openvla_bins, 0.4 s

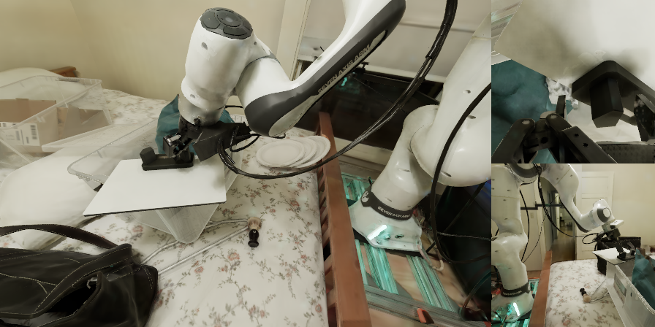R -167 -33 516, -42 46 78, -66 44 -61, 70. Camera 608, 8 -77 -64

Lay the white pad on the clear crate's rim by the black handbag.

149 106 90 128 128 128 202
